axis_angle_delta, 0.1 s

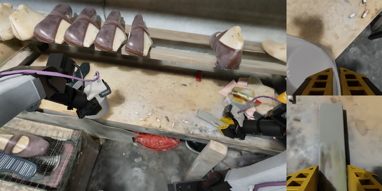R 233 -392 13, 42 48 -77, 75 -66 0, 36. L 305 140 111, 19 -43 -88, -86 -50 5, 6. Camera 52 8 543, 56 -9 -82, -9 -99 4

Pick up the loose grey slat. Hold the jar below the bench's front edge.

right position: -0.2 -0.1 -0.1; rotation: 0.38 0.48 -0.79 0.1; gripper: 0.0
left position: -2.7 -2.6 1.4; rotation: -0.04 -0.77 -0.64 2.9; gripper: 0.0
